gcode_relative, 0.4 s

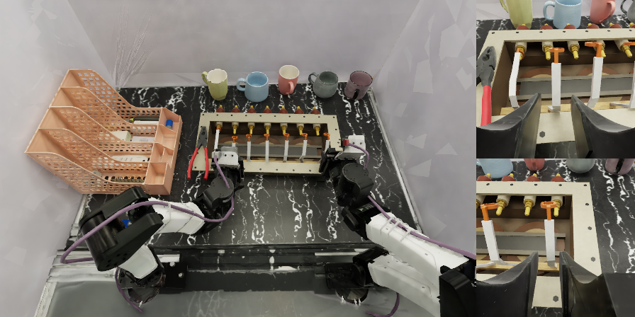R 332 -230 156, 99 0 -16, -1 -100 -3, 24. L 328 68 147, 99 -11 -3, -11 -99 4, 31. Camera -94 31 847, 51 2 -86, 1 -100 -2

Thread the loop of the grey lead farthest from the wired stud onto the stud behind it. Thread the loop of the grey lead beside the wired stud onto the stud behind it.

T1 G91 G1 X8.7 Y-0.9 Z-4.6 A-0.2 B-6.1 C2.1 S24.3
T2 G91 G1 X16.3 Y-2.2 Z2.0 A0.1 B0.3 C-0.1 S30.8
